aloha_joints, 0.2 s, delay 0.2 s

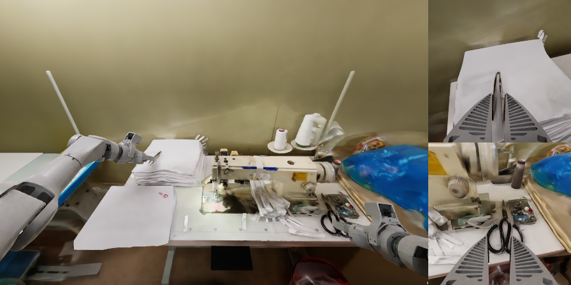R joints -84 -21 34 -139 46 -67 -12, 426 -440 76, 70 -12 -71, -17 -99 1, 46. L joints 5 40 31 -53 -29 37 -30, 789 359 101, 69 -25 -68, -34 -94 0, 23. Base. Camera 52 24 663, 85 1 -53, 0 -100 -1
[0.079, 0.691, 0.545, -0.933, -0.510, 0.651, -0.522, 0.19, -1.473, -0.360, 0.592, -2.432, 0.802, -1.174, -0.213, 0.38, 0.000, 0.000, 0.000]

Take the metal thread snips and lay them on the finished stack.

[0.077, 0.691, 0.548, -0.933, -0.510, 0.651, -0.523, 0.11, -1.464, -0.350, 0.586, -2.417, 0.874, -1.156, -0.320, 0.39, 0.000, 0.000, 0.001]
